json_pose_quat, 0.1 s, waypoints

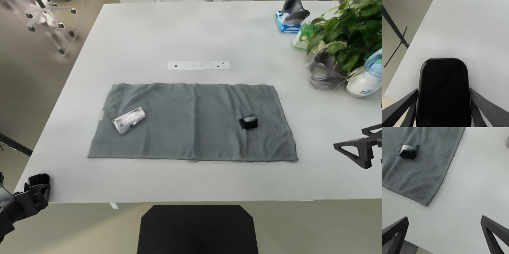R 402 -387 162, 52 24 -82, 42 -91 0, 99. L 296 498 22, 61 21 -76, 33 -94 1, 66. Base. Camera 215 27 557, 49 1 -87, 0 -100 -1
{"right": {"position": [0.402, -0.387, 0.162], "rotation": [0.064, -0.931, -0.205, -0.296], "gripper": 0.099}, "left": {"position": [0.296, 0.498, 0.022], "rotation": [0.055, -0.924, -0.161, -0.342], "gripper": 0.066}, "base": [0.000, 0.000, 0.000]}

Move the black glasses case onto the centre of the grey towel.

{"right": {"rotation": [0.063, -0.932, -0.201, -0.295]}, "left": {"position": [0.296, 0.498, 0.025], "rotation": [0.055, -0.927, -0.160, -0.335], "gripper": 0.059}, "base": [0.000, 0.000, -0.001]}
